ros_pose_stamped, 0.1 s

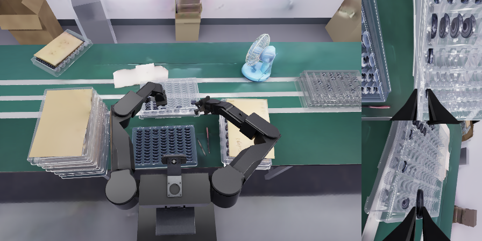R 555 -148 219, 52 63 -58, 60 21 77, 8. L 591 64 165, 7 -13 -99, 99 10 5, 12. Camera -145 -7 1360, 46 -3 -89, -4 -100 1
right_pose: {position: {x: 0.5553, y: -0.1475, z: 0.2186}, orientation: {x: 0.436, y: 0.773, z: 0.452, w: 0.083}}
right_gripper: {position: 0.0078}
left_pose: {position: {x: 0.5906, y: 0.0639, z: 0.1647}, orientation: {x: 0.671, y: 0.738, z: -0.026, w: 0.068}}
left_gripper: {position: 0.0122}

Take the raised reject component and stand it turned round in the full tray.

right_pose: {position: {x: 0.5243, y: -0.1548, z: 0.2338}, orientation: {x: 0.367, y: 0.778, z: 0.500, w: 0.101}}
right_gripper: {position: 0.0039}
left_pose: {position: {x: 0.5778, y: 0.0598, z: 0.1862}, orientation: {x: 0.642, y: 0.759, z: -0.091, w: 0.058}}
left_gripper: {position: 0.0115}
